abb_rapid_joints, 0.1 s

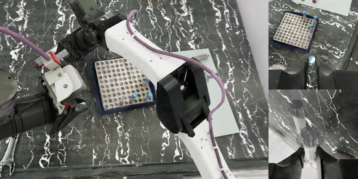R joints 40 148 131 -42 -15 83, 418 148 50, 21 51 -83, -56 -63 -53, 21. L joints -46 51 42 -14 11 5, 197 56 228, 49 -79 -38, -85 -53 -1, 14. Camera 23 15 703, 41 -13 -90, 1 -99 14
T_ROB_R: MoveAbsJ [40.4,148.4,130.8,-41.9,-15.1,83.0], vmax, fine, tool0;
T_ROB_R: g_MoveTo 20.8;
T_ROB_L: MoveAbsJ [-46.4,51.4,42.1,-13.6,11.3,4.9], vmax, fine, tool0;
T_ROB_L: g_MoveTo 13.7;

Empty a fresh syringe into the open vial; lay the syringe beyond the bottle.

T_ROB_R: MoveAbsJ [40.4,147.8,129.8,-41.2,-15.0,82.9], vmax, fine, tool0;
T_ROB_R: g_MoveTo 0.0;
T_ROB_L: g_MoveTo 0.0;
